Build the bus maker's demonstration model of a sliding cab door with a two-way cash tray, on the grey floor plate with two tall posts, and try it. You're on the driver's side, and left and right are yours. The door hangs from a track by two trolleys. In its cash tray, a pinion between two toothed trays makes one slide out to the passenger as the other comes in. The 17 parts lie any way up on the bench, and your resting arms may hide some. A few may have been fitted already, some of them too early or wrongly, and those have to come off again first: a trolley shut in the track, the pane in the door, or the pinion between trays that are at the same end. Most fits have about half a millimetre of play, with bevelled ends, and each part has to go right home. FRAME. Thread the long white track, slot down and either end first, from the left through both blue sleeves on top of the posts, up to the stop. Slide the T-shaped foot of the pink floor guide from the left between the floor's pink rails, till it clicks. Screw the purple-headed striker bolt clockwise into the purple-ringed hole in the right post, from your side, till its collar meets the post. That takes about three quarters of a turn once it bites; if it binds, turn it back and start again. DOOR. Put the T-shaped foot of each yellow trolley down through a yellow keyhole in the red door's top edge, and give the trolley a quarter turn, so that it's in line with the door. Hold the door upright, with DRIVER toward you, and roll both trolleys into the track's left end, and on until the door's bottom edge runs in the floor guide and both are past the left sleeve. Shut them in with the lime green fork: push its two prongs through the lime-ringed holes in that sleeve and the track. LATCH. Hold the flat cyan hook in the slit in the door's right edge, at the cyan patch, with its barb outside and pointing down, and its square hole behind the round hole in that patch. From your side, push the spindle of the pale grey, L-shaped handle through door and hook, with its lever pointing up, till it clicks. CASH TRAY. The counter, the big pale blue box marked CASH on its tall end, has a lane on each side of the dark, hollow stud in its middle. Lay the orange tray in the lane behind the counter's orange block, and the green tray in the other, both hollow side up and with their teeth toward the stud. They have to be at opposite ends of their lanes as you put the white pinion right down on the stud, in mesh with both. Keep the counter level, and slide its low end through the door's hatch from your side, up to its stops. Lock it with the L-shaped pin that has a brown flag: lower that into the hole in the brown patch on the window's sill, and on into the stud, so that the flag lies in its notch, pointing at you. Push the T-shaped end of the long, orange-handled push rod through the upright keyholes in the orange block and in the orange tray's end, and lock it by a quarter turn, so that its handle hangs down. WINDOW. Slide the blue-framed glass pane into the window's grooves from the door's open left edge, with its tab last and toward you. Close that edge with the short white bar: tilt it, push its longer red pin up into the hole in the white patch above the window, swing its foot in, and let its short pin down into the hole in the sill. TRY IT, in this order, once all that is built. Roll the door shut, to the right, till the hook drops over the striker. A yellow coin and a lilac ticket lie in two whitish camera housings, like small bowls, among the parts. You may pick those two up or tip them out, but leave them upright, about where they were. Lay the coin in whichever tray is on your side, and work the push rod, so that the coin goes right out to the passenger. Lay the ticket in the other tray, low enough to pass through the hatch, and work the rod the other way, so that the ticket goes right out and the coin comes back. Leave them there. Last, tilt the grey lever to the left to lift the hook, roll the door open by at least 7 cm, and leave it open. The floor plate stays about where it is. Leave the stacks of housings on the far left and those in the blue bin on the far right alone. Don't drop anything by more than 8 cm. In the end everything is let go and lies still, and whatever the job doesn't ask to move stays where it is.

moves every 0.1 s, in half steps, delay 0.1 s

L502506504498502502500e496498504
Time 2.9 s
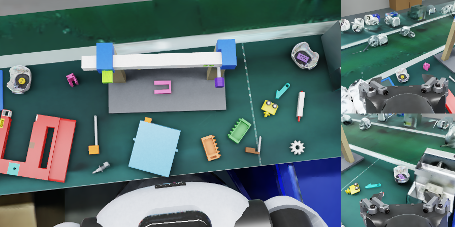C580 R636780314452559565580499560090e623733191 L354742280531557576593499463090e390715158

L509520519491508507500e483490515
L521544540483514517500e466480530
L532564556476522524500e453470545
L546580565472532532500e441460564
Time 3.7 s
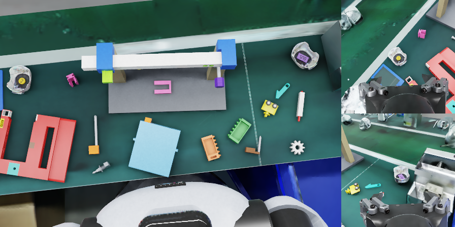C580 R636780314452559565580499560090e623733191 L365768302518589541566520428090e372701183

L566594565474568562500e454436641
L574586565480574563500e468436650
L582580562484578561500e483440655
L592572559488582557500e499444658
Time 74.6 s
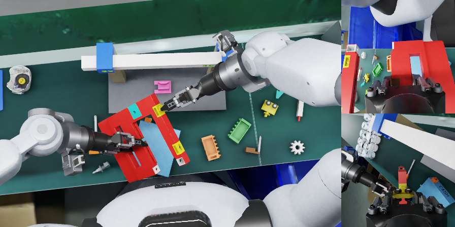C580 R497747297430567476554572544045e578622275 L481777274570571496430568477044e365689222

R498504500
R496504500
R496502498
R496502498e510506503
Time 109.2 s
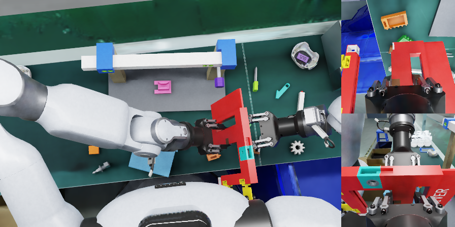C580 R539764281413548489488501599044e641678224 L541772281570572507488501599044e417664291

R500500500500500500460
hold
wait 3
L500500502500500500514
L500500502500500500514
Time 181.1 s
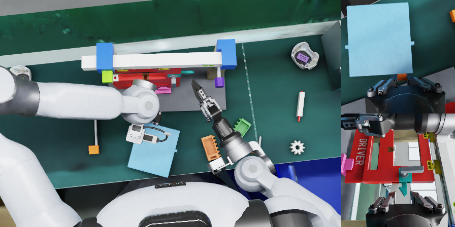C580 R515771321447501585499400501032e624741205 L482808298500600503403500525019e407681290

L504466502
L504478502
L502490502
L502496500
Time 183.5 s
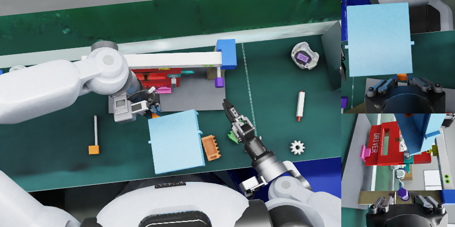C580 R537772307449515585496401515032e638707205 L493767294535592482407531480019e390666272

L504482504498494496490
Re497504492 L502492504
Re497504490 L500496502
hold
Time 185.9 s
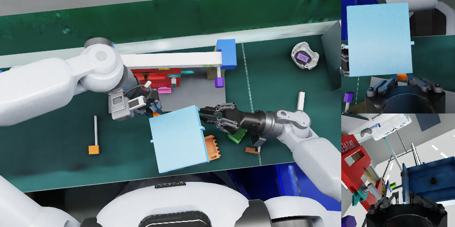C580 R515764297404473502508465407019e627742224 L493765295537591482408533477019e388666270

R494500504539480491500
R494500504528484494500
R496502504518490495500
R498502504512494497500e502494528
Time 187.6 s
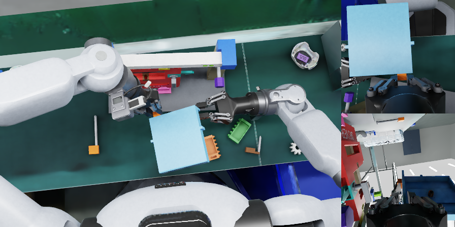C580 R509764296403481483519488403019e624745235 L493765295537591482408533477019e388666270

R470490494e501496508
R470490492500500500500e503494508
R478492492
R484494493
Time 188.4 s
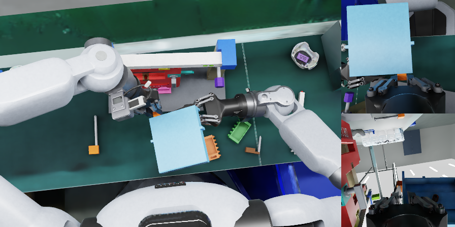C580 R501762295403482483519488403019e623746237 L493765295537591482408533477019e388666270

R490494495
R492494497
R494496498
R496496498
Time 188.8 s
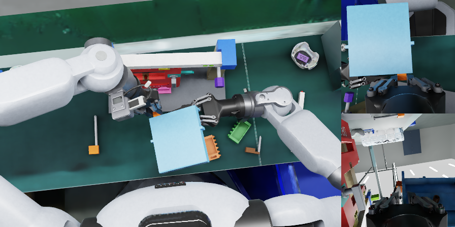C580 R500762295403482483519488403019e623747237 L493765295537591482408533477019e388666270

R496496498500500500480
R498496498500500500480
R500498498500500500489
R500500500500500500495
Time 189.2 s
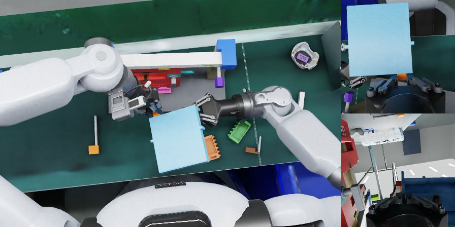C580 R499762294403482483519488403006e623747237 L493765295537591482408533477019e388666270

R500500500500500500495
R500500500500500500495
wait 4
L500500500500500500514
L500500500500500500514
L500500500500500500512
hold
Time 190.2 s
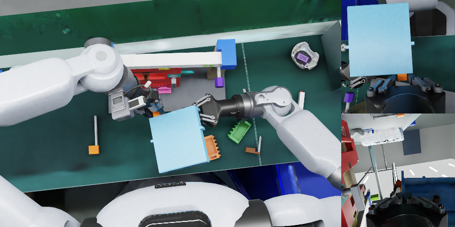C580 R499762294403482483519488403006e623747237 L493764295537591482408533477031e388666270

hold
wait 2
L494488504
L489474507
L483456513
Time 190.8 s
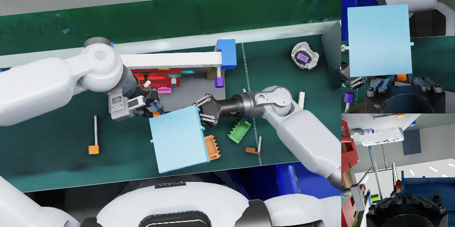C580 R499762294403482483519488403006e623747237 L492762295537591482408532477031e387665268

L479448515
L480446497496494498500
L482448475492488493500
R498504498490502499495 L486456441487482489500
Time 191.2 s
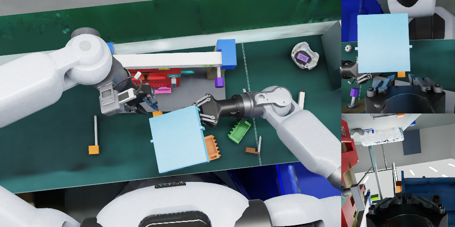C580 R499762294403482483519488403006e623746236 L488752294540590480410534472031e383663260

R498508494482504499495 L492462417483478485500
R497516486472504496495 L493474403479476485488
R495518484464506496495 L493482399477476484488
R495518484464506496495 L492492407479478485491
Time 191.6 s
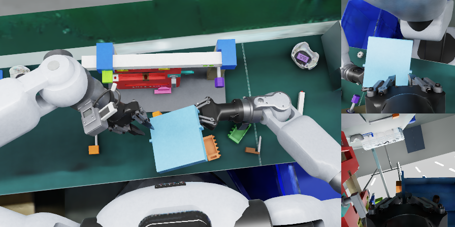C580 R499764293402481491515469406006e625745234 L487745277553581476421538452022e373668244

R495516482468504496495 L490498415481480487500
R495514486472504496495 L489504427481480487500
R495514486474502498495 L490508437483482489500
R497510488478502498495 L491512451485486491500e487544425
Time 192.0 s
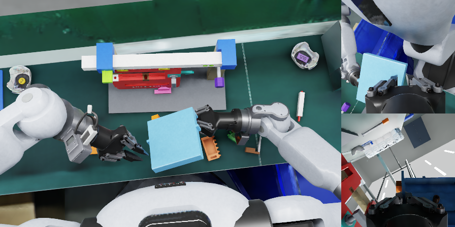C580 R498768291402483498511450414006e627742230 L485745263564573476433538437020e366679225

R499508490482502497495 L493516459489488491500
R499506490484502497495 L490518467490490493500
R497506492484502499495 L490516467488490493500
R497508490482502499495 L490522467489488491500
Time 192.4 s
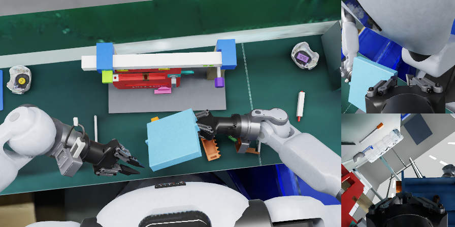C580 R498769290401484502508439421006e628741228 L483748256570567476440537429020e365688211

R497510490480502499495 L488528465487486491500
R497510488478504496495 L485534461485486489500
R497510488478504496495 L483538463485484489500
R497512484474504496495 L480548467481480487500
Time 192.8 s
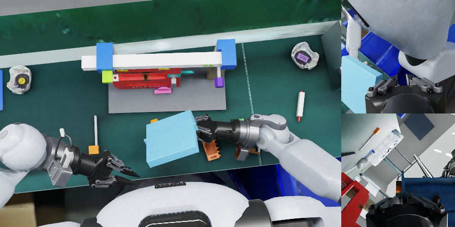C580 R497772288401487507504428431006e629739226 L480754250577560478450534420020e367697195

R495516486468504496495 L476556470479478487500
R495516482466504498495 L473566482477476484500
R495516482464506498495 L473570490475474484500
R493518481462506495495 L472578506473472484500
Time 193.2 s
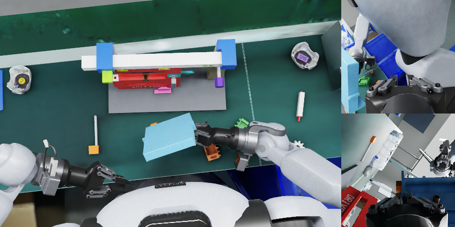C580 R497776286401493514499413451006e631736224 L475766246586548484468527409020e371700184

R493516479464504496495 L471580518475472484500
R493516479464504496495 L470584530473474484500e473490570
R493518481462504495495 L471586540473474484500e458458643
R493516481462506495495 L469590548475474486500
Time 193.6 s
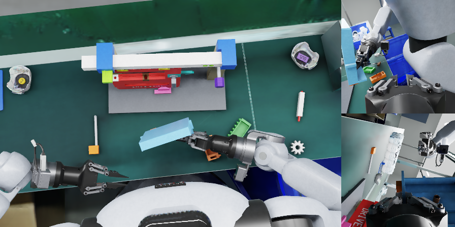C580 R495780283402501519494403476006e632733222 L471780254594533495489515402020e370703189

R495514482464506496495 L465596546473476488500e535640458
R493514479464504498495e503492482 L484570551481476485500e546648445
R493516481464504498495e501496482 L491548545489484489500
R493514485464506496495 L490522521494492496500
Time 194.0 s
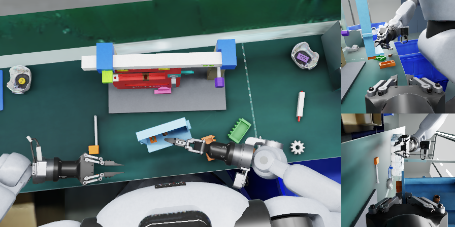C580 R495785280403510522490401504006e633731220 L466794262597526503503501400020e372717190

R493514483464506496495 L498510506
R495512484464506496495
R495516484462506495495 Le511516485
R493514481464506496495 Le513520481
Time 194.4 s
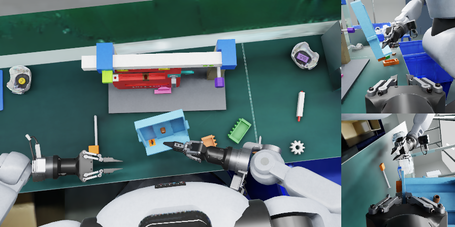C580 R494789277405520523487406531006e634730219 L466795262597525504505500400020e374721189

R493514481464506498495
R493514481464506498495
R493516483464506496495
R493514483464504496495
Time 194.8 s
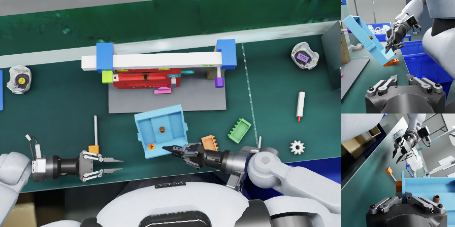C580 R493793274407530521487418556006e634730219 L466795263597525505505500400020e375723187

R493514485464504496495 Le515520483
R493514487464506496495e493514491 Le515522481
R491514485464506498495e489518489
R493512487464508498495
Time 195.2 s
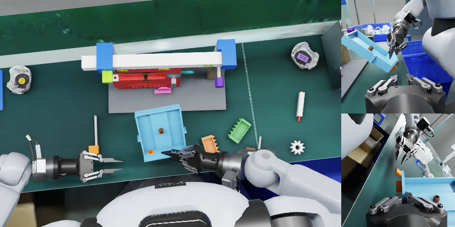C580 R492797270409538515487438577006e633732219 L466795262597525505505500400020e377724185

R495516490464508496495
R491514489464506496495
R491514487464506496495 Le511514489
R493514487466506498495 Le511514489
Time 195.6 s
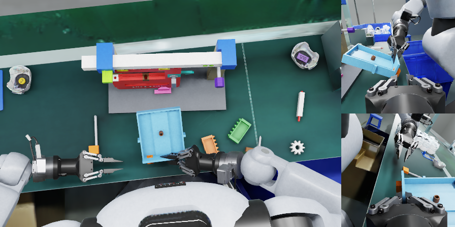C580 R491801268411545508489461592006e631735219 L466795262597525504505500400020e377725185

R493516485464506498495
R495522488464506496495
R495520490464506496495
R497518492470506496495
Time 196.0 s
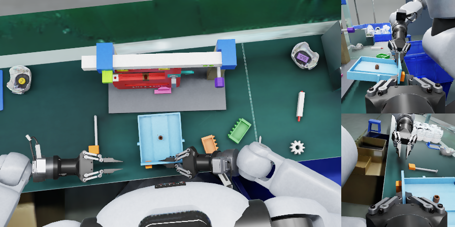C580 R490804264412548500493488599006e628739219 L466795262597525505505500400020e378726184

R496514494476504496495e484522493
R498510494484502497495e487518491
R498504502492502499495
hold
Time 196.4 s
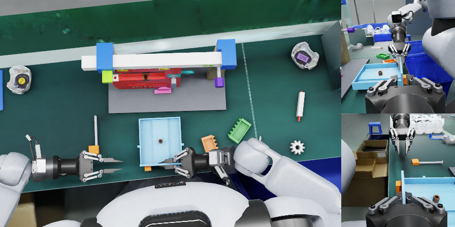C580 R489806263413550495494500600006e626742218 L466795262597525505505500400020e378726184

hold
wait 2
R500508502
R500514502
R500516500
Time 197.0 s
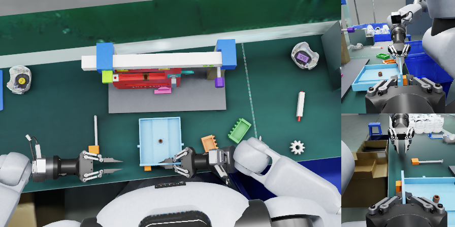C580 R489807263413549495495500600006e626743218 L466795262597525505505500400020e378726184

R500516498
R500510496
R500510496
R498512496
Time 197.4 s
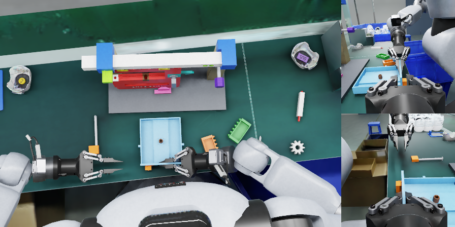C580 R490810263413550495495500600006e625744218 L466795262597525505505500400020e378726184

R500514498
R500508498
hold
hold
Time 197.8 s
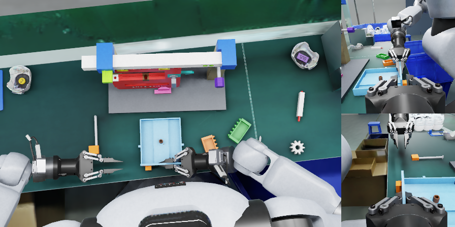C580 R490811263413549495495500600006e624745218 L466795262597525505505500400020e378726184

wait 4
R500500500500502500514
R500500500500502500514
R500500500500500500511
hold
hold
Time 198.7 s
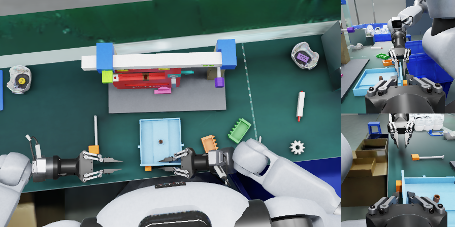C580 R489812263413549495495500600018e625744218 L466795262597525505505500400020e378726184

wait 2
R512492501
R526484502
R542474503
R550470505
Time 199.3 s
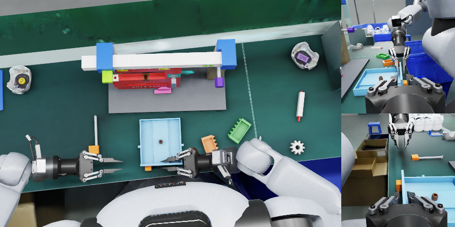C580 R494809263413549495495501600018e628738218 L466795262597525505505500400020e378726184

R561460516497508492500
R570454527495514486500
R578456533495518482500
R588468536492524477500e543372523
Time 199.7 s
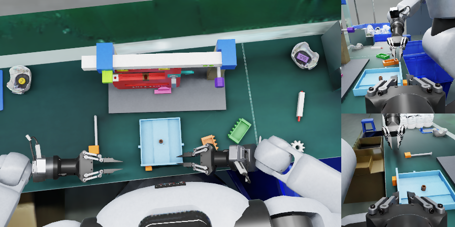C580 R508801269418557502505505600018e637719223 L466795262597525505505500400020e378726184

R590484532492526475500e535360541
R584494526494524476500
R585502518494524476500
R584510510492522473500e446318675
